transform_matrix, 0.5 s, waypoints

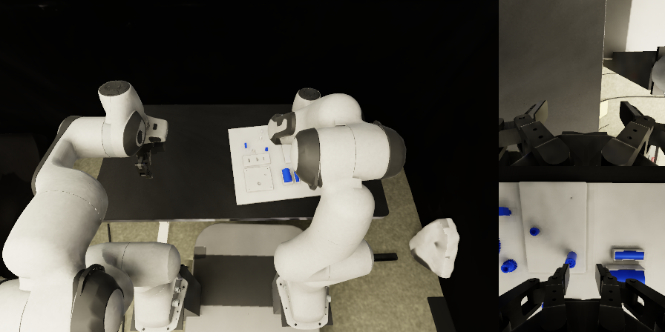R 496 -261 99, 0 0 -100, -99 -10 0, 32. L 324 250 297, -4 1 -100, -100 0 4, 85. Camera -182 -46 1140, 50 -2 -86, -3 -100 1
right matrix: 0.104 -0.995 0.001 0.496 -0.995 -0.104 0.002 -0.261 -0.002 -0.001 -1.000 0.099; gripper: 0.032
left matrix: -0.001 -0.999 -0.039 0.324 -1.000 0.001 0.006 0.250 -0.006 0.039 -0.999 0.297; gripper: 0.085

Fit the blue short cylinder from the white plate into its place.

right matrix: 0.102 -0.995 -0.005 0.514 -0.995 -0.102 -0.002 -0.259 0.001 0.005 -1.000 0.088
